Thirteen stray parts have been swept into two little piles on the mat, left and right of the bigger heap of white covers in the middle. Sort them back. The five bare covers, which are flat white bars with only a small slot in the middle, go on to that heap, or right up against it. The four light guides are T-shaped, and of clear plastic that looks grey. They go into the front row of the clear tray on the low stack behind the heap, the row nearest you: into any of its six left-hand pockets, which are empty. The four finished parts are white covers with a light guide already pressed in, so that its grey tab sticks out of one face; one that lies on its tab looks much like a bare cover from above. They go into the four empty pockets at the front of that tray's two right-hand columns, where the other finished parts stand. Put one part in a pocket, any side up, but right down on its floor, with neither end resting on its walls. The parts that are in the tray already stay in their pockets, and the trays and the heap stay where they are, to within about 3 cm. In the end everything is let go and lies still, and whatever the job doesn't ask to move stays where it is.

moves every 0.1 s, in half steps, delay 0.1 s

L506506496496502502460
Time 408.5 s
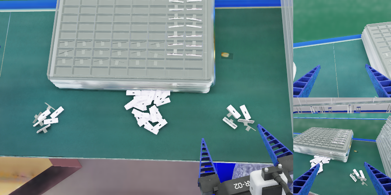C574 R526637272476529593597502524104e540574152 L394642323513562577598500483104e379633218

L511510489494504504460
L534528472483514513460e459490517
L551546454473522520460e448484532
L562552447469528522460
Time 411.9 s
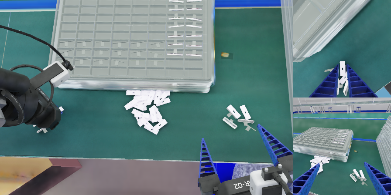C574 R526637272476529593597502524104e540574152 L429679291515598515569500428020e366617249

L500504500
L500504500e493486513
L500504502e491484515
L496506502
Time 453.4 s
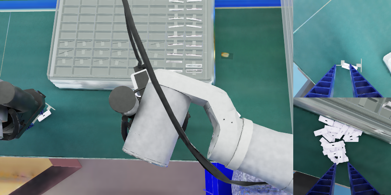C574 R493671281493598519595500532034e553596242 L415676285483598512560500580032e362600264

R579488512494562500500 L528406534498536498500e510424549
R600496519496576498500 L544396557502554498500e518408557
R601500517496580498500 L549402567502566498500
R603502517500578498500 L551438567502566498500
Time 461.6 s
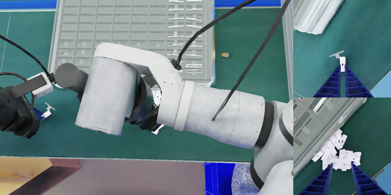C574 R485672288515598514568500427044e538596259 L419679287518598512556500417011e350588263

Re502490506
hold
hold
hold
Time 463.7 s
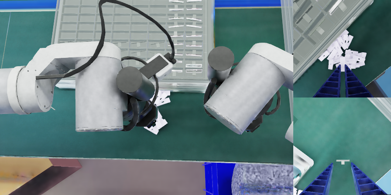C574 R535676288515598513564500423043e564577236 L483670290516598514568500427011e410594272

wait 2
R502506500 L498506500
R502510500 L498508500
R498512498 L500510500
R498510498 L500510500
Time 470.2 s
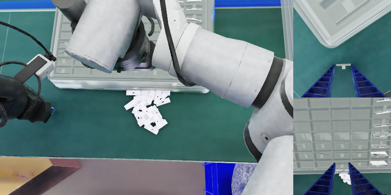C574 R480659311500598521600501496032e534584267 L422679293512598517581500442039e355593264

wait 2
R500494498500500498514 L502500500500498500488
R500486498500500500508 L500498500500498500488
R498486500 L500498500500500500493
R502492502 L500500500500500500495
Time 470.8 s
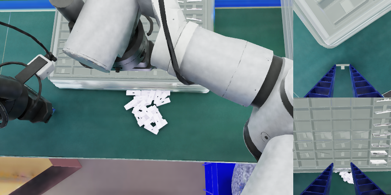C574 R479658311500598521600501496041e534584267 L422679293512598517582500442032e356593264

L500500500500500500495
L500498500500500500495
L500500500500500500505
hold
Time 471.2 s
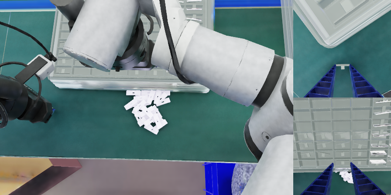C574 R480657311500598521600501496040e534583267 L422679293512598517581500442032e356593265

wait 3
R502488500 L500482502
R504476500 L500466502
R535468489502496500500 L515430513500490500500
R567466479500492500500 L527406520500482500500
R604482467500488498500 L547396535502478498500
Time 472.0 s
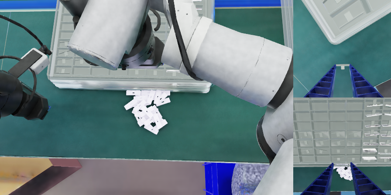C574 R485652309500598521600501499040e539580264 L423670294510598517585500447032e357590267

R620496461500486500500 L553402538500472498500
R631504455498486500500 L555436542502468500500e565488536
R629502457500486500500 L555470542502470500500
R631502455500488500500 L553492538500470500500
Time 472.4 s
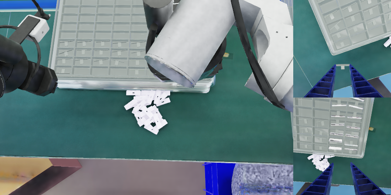C574 R510650302498598521599500510040e557572248 L434654301507598519594500465032e368585274

R631502455500488500500 L551494541502468500500
R627502457500488500500 L549504537502468500500
R623504459500488500500e522440420 L545514535502470500500
R586504474e511464451 L528516524500480500500e541488509
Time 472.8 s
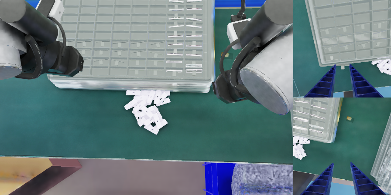C574 R536650293495598521598501522040e568559230 L444654309503598521599500488032e381586278

R551504484500500498500 L515512515500490500500e523486506
R518502495 L503506508
R510500499 L502504500
hold
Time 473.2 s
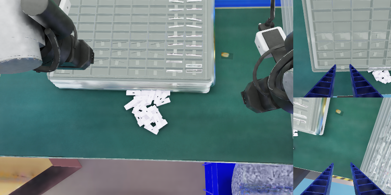C574 R545650290495598520597500524040e569554223 L447656312502598521600500495032e386585279

hold
hold
L502504500
L500508500
L498512500
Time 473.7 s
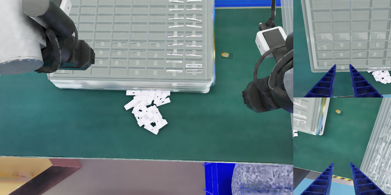C574 R546650290495598520597500523040e569554223 L448656312502598521600499495032e386585279

L498514500
L500512500
L500510500
L498504500
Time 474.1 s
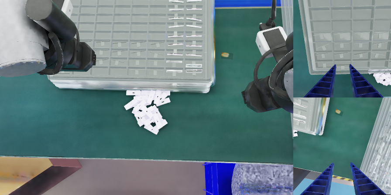C574 R546650290495598520597500523040e569554223 L448659312502598521600499495032e386586278

hold
hold
hold
L498494500500500500514
L500486500500500500508
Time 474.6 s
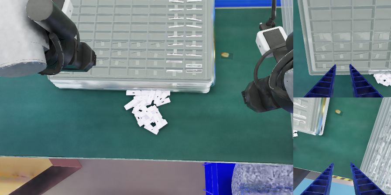C574 R546650290495598521597500523040e569554223 L447659312501598521600500495034e386586278

L502486500
L502492502
hold
hold
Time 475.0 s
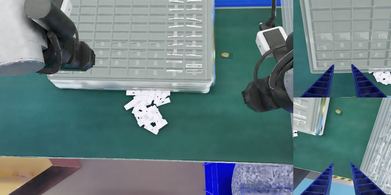C574 R546650290495598521597500523040e569554223 L447657311501598521600500495041e386585279

L498486500
L496472498
L463466485
L432464471
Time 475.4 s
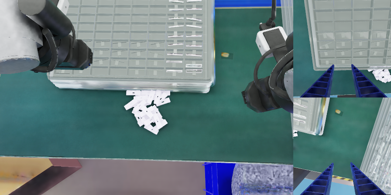C574 R546650290495598521597500523040e569554223 L445654311501598521600500495041e382584278

L392480451
L373494439e367480457
L367502435e368474443
L373502439
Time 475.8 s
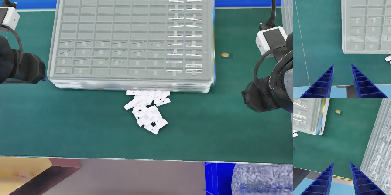C574 R546650290495598521597500523040e569554223 L422650301501598521600500496041e361580272

L417502456
L456500475
L485498489
L496500496
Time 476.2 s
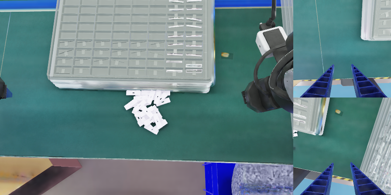C574 R546650290495598521597500523040e569554223 L407650294501598521600500495041e345576263

hold
hold
hold
hold
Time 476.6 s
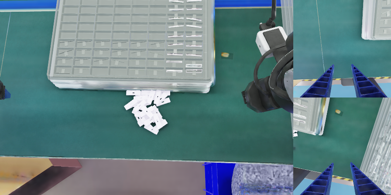C574 R546650290495598521597500523040e569554223 L406650294501598521600500495041e345576262

hold
hold
hold
hold
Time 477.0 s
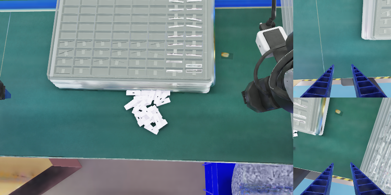C574 R546650290495598521597500523040e569554223 L407651294501598521600500495041e345576262

hold
hold
hold
hold
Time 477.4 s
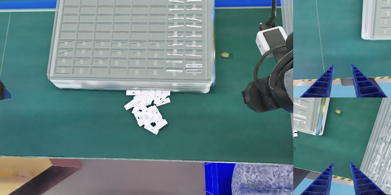C574 R546650290495598521597500523040e569554223 L407651294501598521600500495041e345576262

done
